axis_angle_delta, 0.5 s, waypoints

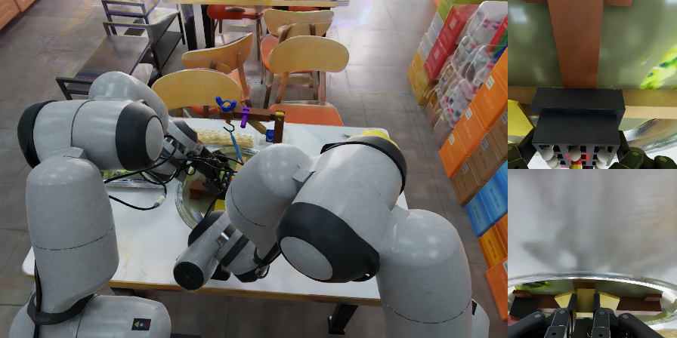R 385 139 26, 72 -5 -70, 6 100 -1, 21. L 556 132 32, -4 -62 -78, 100 -9 2, 85. Camera -120 -2 952, 63 5 -78, 8 -100 0

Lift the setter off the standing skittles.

right position: -0.5 -0.4 0.5; rotation: 0.11 0.04 -0.99 2.1; gripper: 0.0
left position: 0.0 0.0 0.0; gripper: 8.6
